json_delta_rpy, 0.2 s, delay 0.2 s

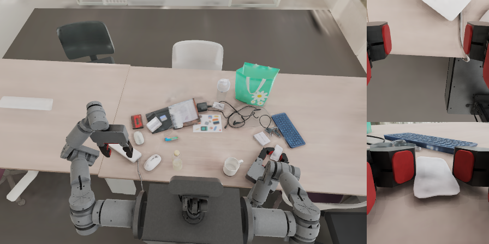R 506 -542 24, 83 -54 -15, -55 -84 0, 23. L 376 431 160, -2 1 -100, -1 -100 -1, 106. Camera -147 21 1364, 53 3 -84, 6 -100 0

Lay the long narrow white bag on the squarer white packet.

{"right": {"position": {"x": 0.9, "y": 0.1, "z": 14.4}, "rotation": {"roll": -0.1, "pitch": -0.1, "yaw": 0.0}, "grip": 0.12}}
